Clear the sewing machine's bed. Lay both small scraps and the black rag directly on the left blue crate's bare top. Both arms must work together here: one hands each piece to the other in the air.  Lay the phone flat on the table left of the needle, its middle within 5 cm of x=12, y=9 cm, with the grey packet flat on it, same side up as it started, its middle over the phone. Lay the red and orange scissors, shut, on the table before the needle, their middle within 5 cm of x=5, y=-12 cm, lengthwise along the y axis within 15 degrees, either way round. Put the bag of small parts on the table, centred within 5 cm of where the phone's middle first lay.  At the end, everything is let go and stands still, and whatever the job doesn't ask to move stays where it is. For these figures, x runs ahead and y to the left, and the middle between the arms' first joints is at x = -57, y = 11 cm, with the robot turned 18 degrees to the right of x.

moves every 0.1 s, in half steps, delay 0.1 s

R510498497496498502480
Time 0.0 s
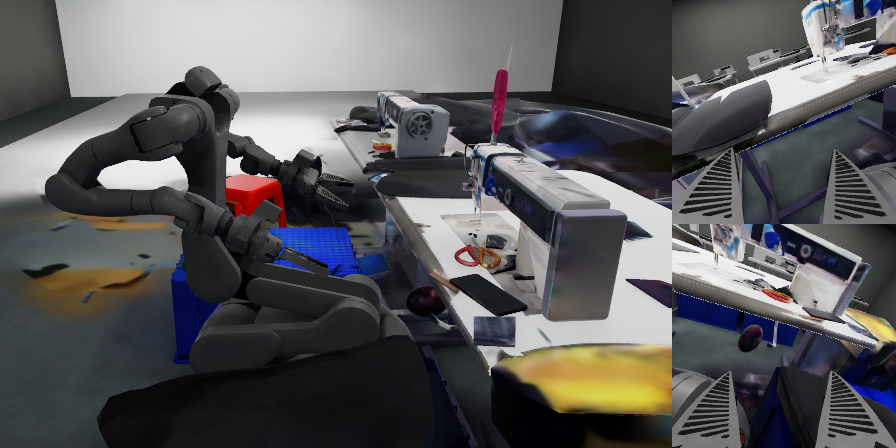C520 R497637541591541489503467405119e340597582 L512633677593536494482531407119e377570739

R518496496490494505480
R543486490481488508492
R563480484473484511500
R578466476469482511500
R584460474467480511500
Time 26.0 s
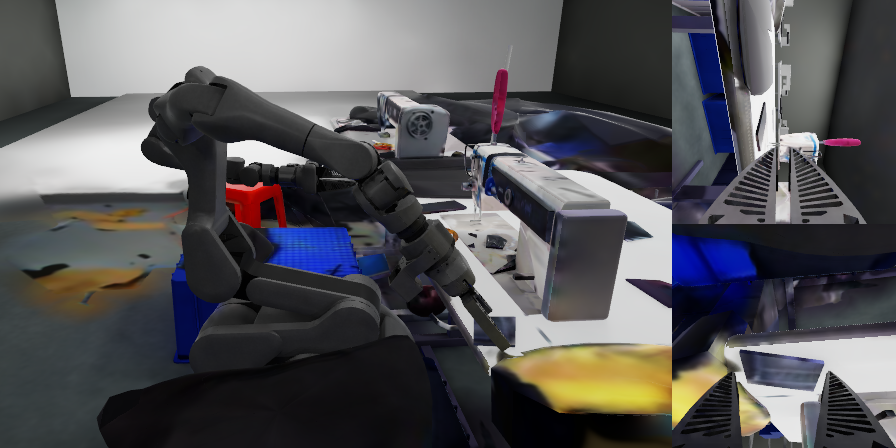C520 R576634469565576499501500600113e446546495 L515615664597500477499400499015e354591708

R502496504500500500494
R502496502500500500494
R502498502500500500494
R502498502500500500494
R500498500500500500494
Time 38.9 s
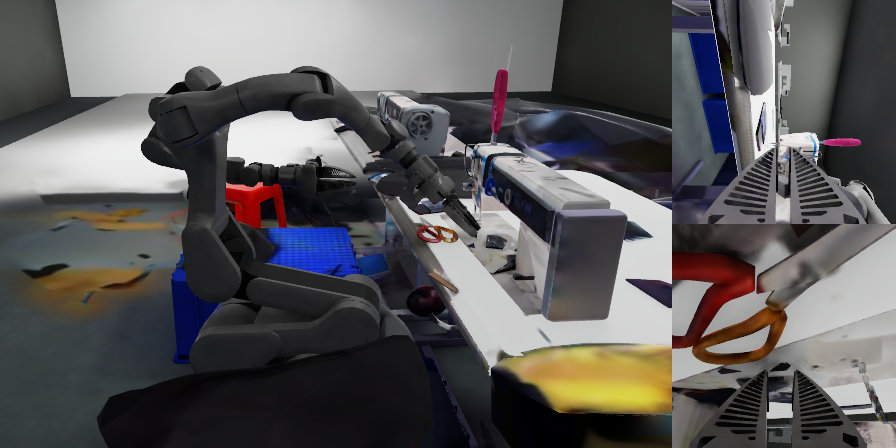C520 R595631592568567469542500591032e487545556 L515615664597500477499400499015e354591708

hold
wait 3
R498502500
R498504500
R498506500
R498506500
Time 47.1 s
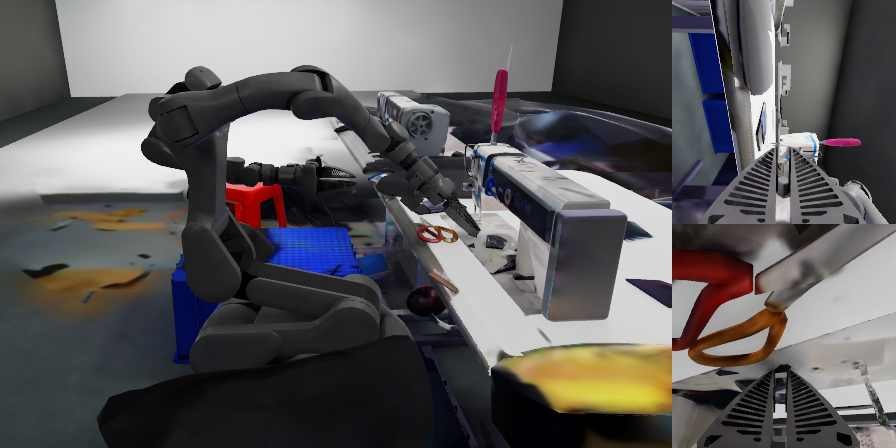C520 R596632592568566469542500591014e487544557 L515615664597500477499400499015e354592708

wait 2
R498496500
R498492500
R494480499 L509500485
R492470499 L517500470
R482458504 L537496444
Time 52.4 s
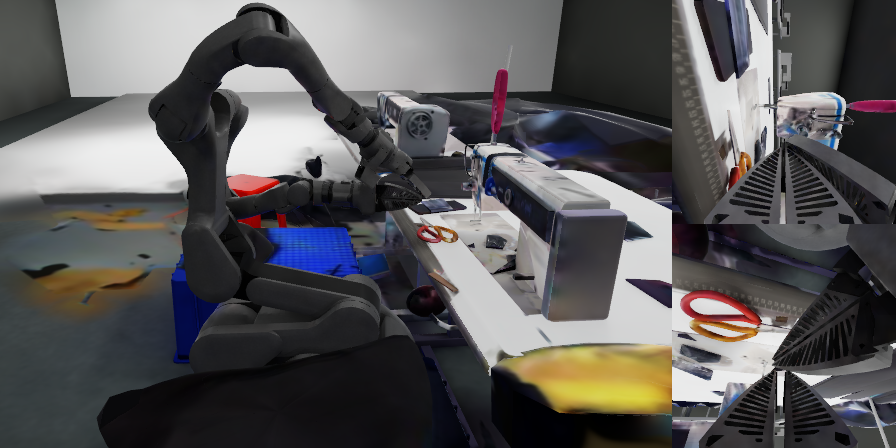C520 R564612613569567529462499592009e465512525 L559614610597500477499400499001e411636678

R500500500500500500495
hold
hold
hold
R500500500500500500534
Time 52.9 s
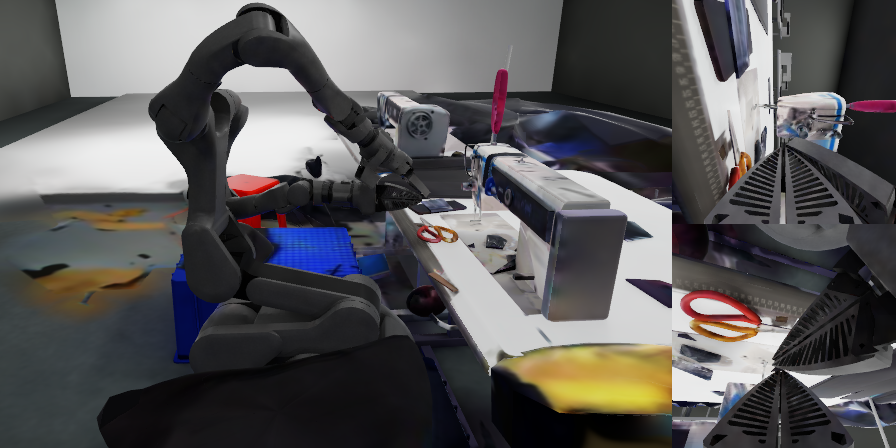C520 R564612613569567529462499592000e465512525 L559614610597500477499400499001e411636678

R500500500500500500534
R500500500500500500520
hold
hold
hold
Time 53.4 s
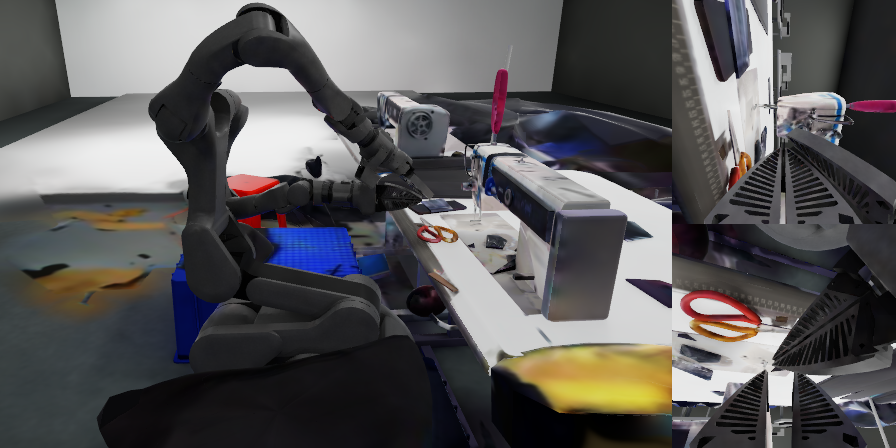C520 R564612613569567529462499592033e465512525 L559614610597500477499400499001e410636678

hold
R500496500 L494502501
R500492500 L490504501
R500480500 L473510511500500502500
R500470502 L460514520
R509482489500504498540 L441518550503500506500
R518500478500508498540 L427520574505500510500
R535516452502518496540 L409518598505500514500
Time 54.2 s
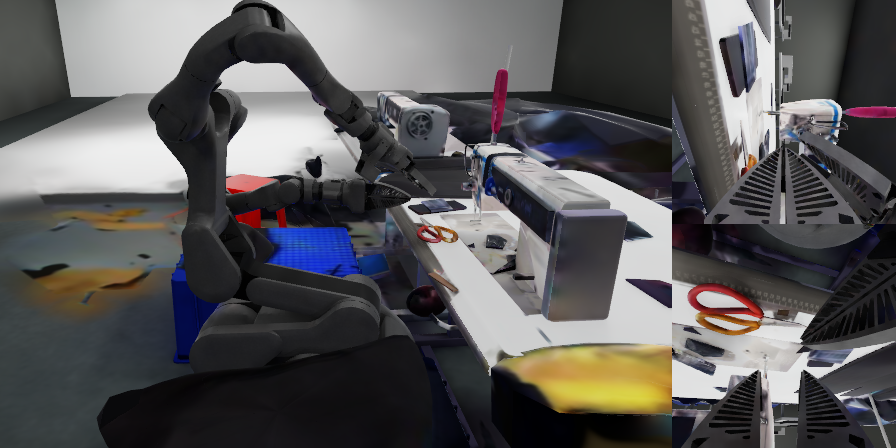C520 R565608612569566528463500593059e464511525 L550615619598502478501400499001e400633685

R548528433501524494535 L401516612506500516500
R560540414501530494524 L397518619508500517500
R570544400501534492509e527558485 L395524617508500519500
R568546401501534492500e529564487 L399536617508500521500e380350590
R563548407504532496500 L403548616508500523500e389328575
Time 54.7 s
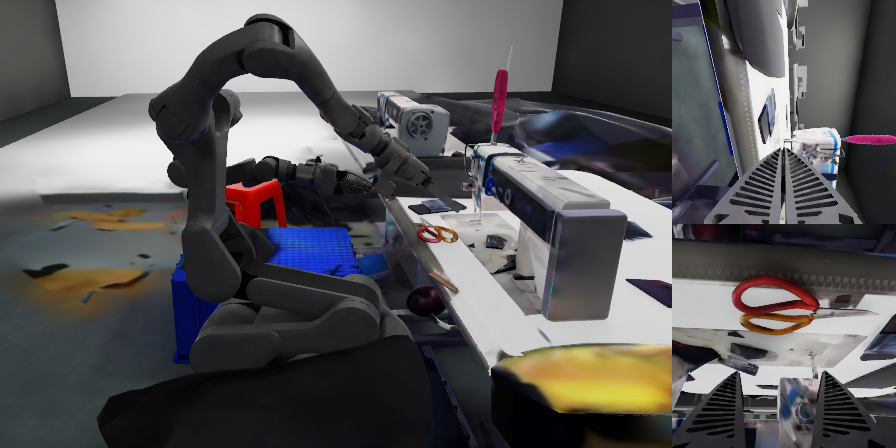C520 R580614592579561510487501599102e468519523 L528617651597514481513401494001e374611709

R565544423502526496500 L409564616507500525500
R564546435500524496500 L411576617509500527500
R551542465500516498500 L417578615509500529500
R539536488500508500500 L421578612507498527500e441382470
R526524501 L421578618509498527500e447418453
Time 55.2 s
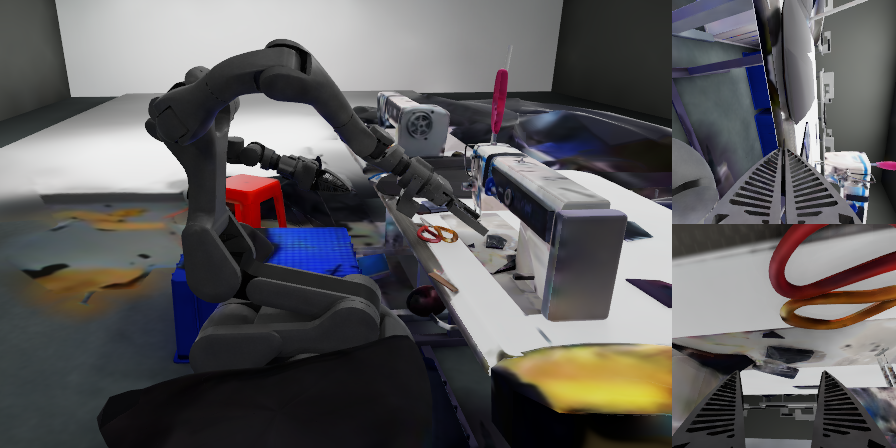C520 R596622576582558495507500600102e474530525 L509630683593534485532406487001e355572721

R515522507e511526505 L424578628509496525500
R505516506e506518499 L435596615509494527500
R500512498 L444612602509496527500e500512496
R500508498 L462630584509498527500e508558501
R498506498 L479640574509496525500
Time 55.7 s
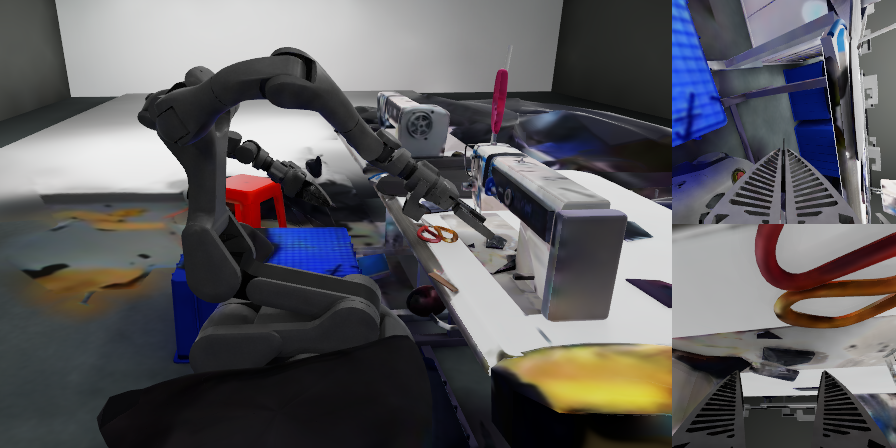C520 R599624577582558494507499600102e477533527 L493654712582556491554418480001e350562717

R498506500 L489644567508496523500
R498506500 L491646567511496525500e542586522
R498506500 L494638561510496523500e544588514
L501626548506498518500
L502604536505498512500
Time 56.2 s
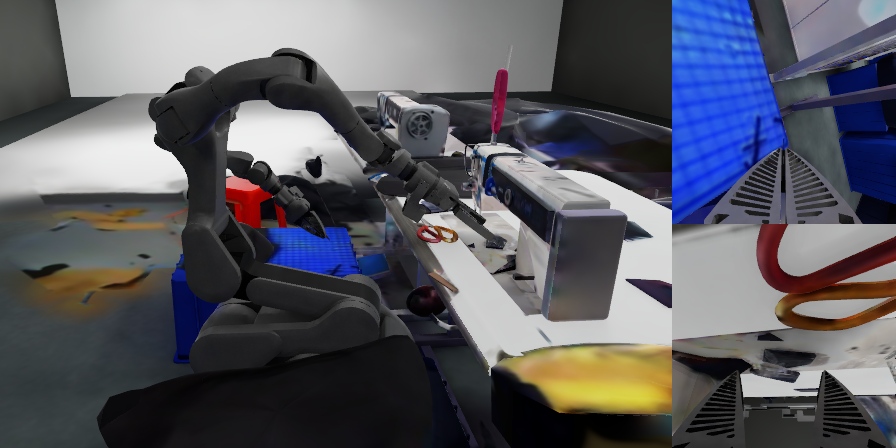C520 R599625576581558494507500600102e477534527 L488691729568574500572434477001e359581722

L502582522505500506500
L505550512
L505528508
L502512502
L502504500
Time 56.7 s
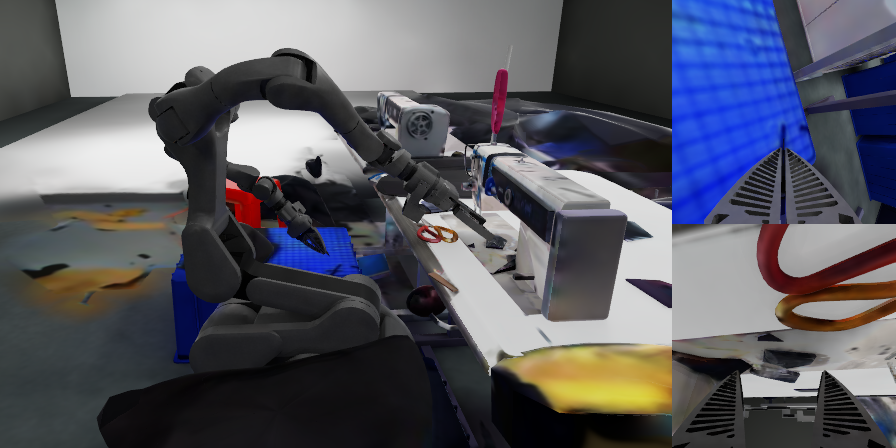C520 R599625576581558494507500600102e477534527 L488707733564576502574438476001e366589724

hold
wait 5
R511510505 L500510500
R523522508 L500518500
R525526512 L500530500
R523524512 L500540502
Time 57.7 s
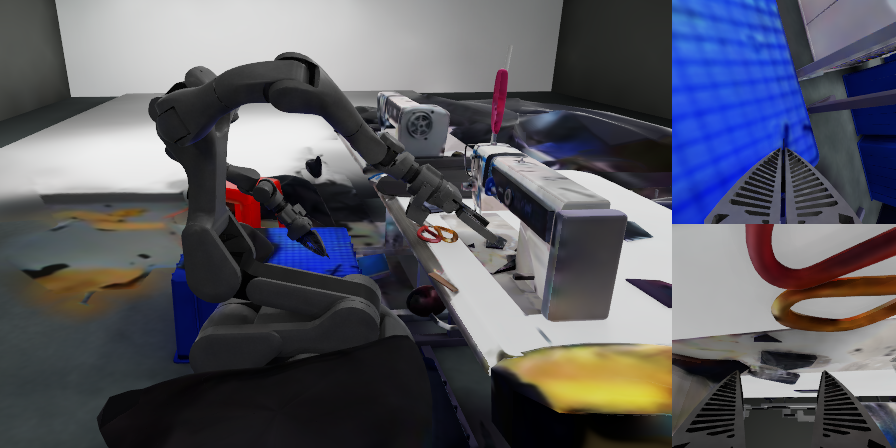C520 R602627577581558494508500600102e478536529 L488710733564576501574438476001e367591724

R517520510 L502536502
R513518509 L504526502
R509514507 L504516502
R505512506 L502508504
R500508504 L500504502500498500516
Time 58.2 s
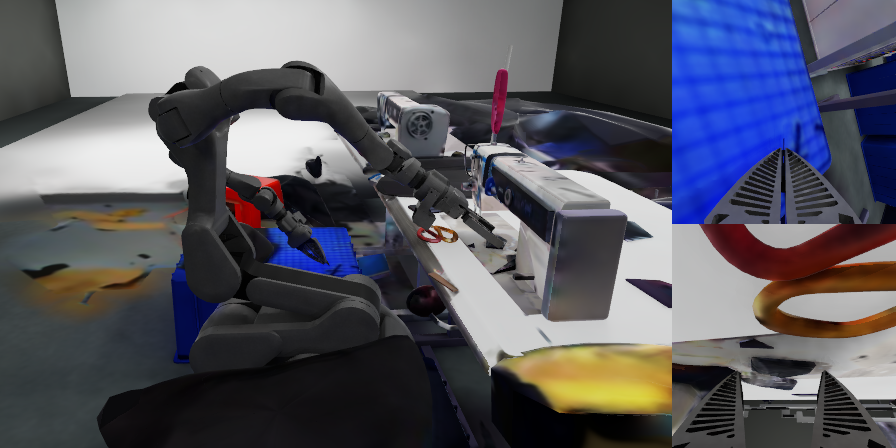C520 R606631579582558494507500600102e481540532 L488717733565576501574438476001e370595724

R500506502 L500502500498498502516
R500504502502500502495 L494496499498500502510
R500502502502500502495 L490490497
R500500502502500500490 L475480494
R500500500502500500490 L467468495
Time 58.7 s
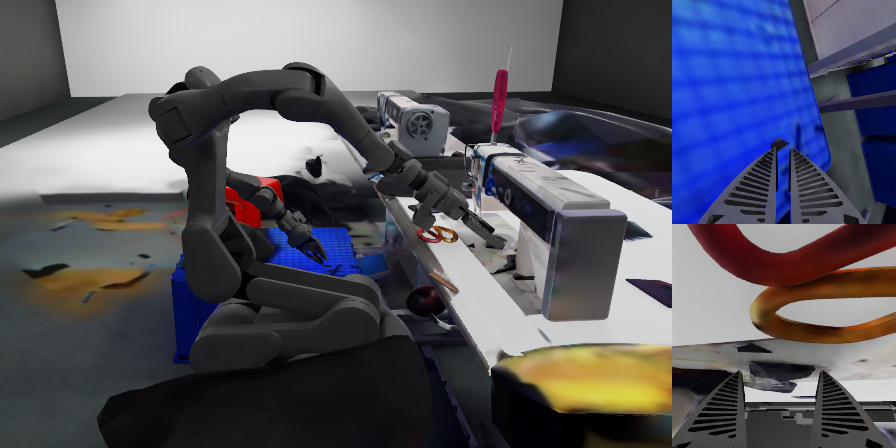C520 R606632579581558494507500600095e481541532 L488716733564577502575438476015e369594724

R500500500502500500490 L471448493
R500500500502500500490 L479434492
R500500500500500500490 L487440491
R500500498500500500490 L491452491
R500500500500500500490 L493474493
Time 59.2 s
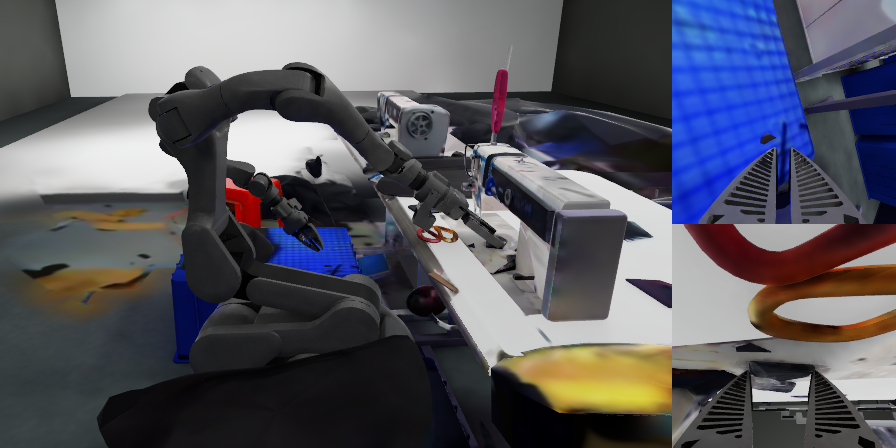C520 R606632579581558495507499600076e481541532 L485702733564576502575438476015e362585723

R500500500500500500490 L493494495e491500491
R500500500500500500495 L494502499e495504492
R500500500500500500490
R500500500500500500495
R500500500500500500495
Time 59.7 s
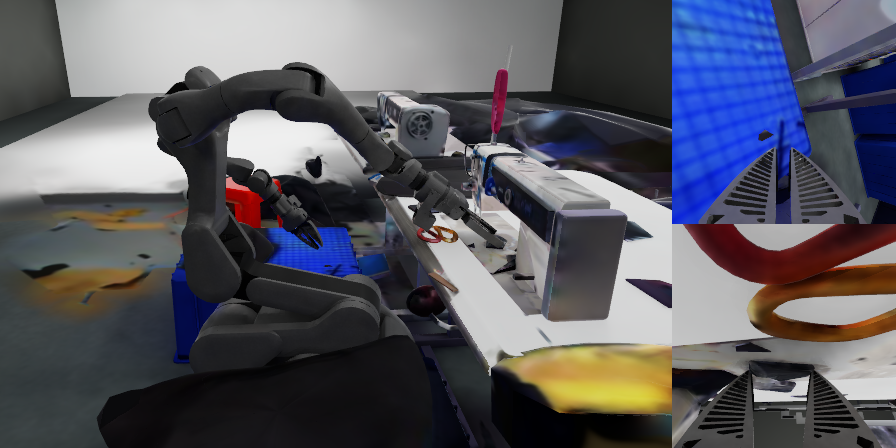C520 R606632579581558495507499600073e481541532 L484700732564577501575438476015e360584722

R500496500500500500495 L501482494500500496500
R500494500500500500505 L505466487497500490500
R500484500 L507428473492504481500
R500472498 L508396463489506473500
R494462482 L507372451484506465500e444464443
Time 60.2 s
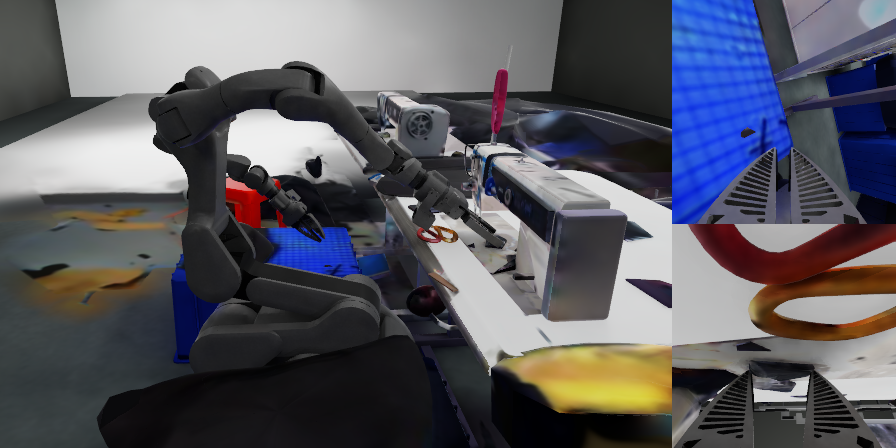C520 R605631579581558495507499600073e480540531 L487689729572569498567429477015e356580719

R489460467 L509360447482506462500e443474429
R475466430 L514360436482504462500
R465472407 L519364432484504463500
R457474392 L532378418487504467500
R459474390 L541390403487504471500e479536428
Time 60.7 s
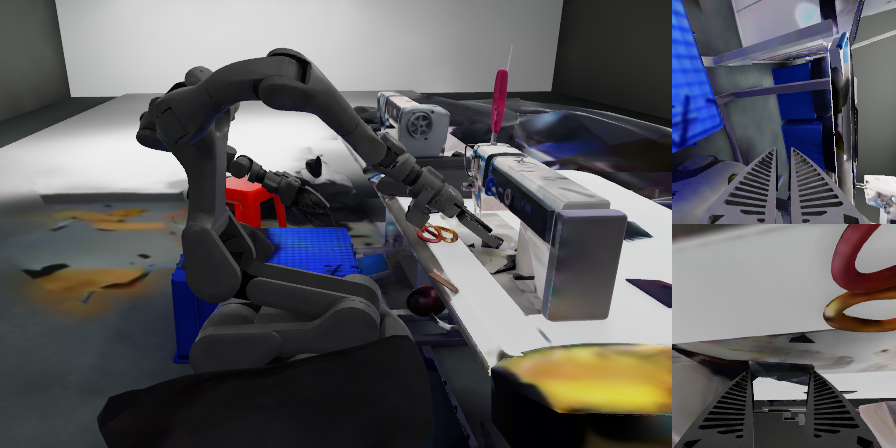C520 R598626564580559495507500600073e472533520 L492654713590540486538409485015e346575706

R456474384e417496416 L551400388489504471500e486558419
R454474380e407506415 L562406379489504471500
R447482373 L566404381489502471500
R449480374 L565404385489502471500
R454474384 L558410400491502475500
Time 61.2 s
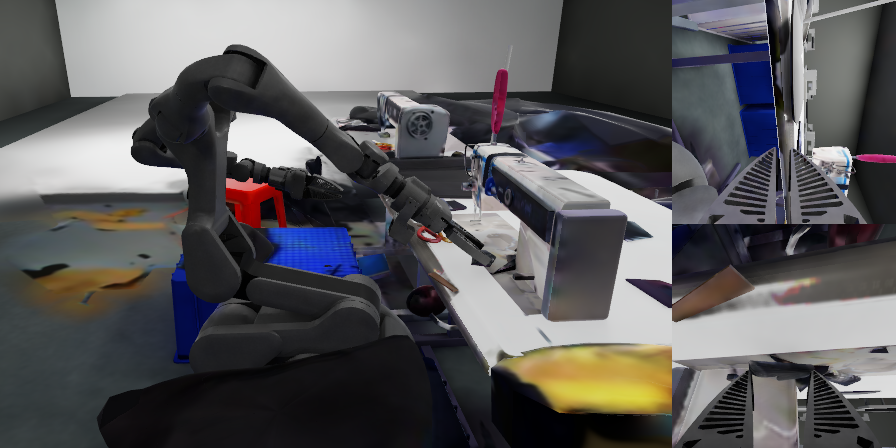C520 R585625533580559495507500600074e451533501 L505631682596516479515401494015e344586691

R457474390e394550446 L553418410492500477500e523550488
R470476402e407566455 L538442438494500482500e519534508
R472492402 L524462463497500488500
R495500432 L512480483
R516500462e498532496 L506490497e504500520
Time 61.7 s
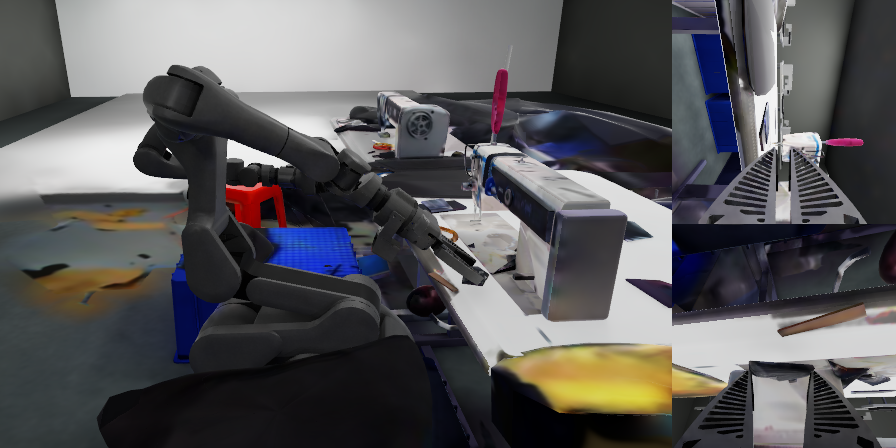C520 R575623509581559495507499600074e430541490 L515617664597500477500400499015e348596687

R525516485e516532500 L502496502e503494526
R513548493
R508548499
R506536499
R502526500
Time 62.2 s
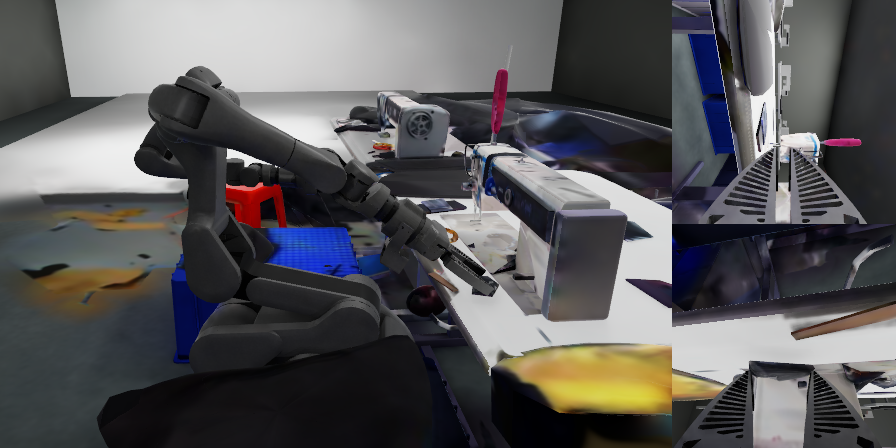C520 R579628506581558495507499600074e433546491 L516616664597500477499400499015e349597690

R502516500e502518500
R504506500e500518498 Le502494516
R495512492 Le502494516
R497508492498502500524
R499502494498502500524
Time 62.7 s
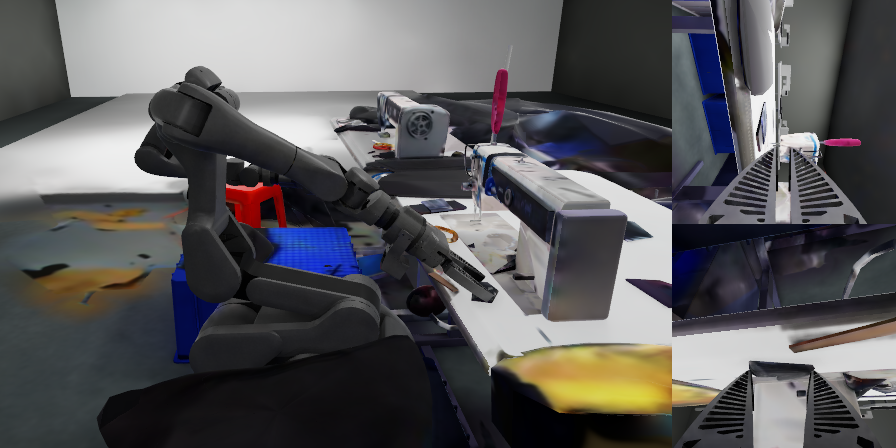C520 R580631506581558495507498600078e434549491 L516616664597500477499400499015e349596691

R502498498498500500515
R502496500
hold
hold
hold
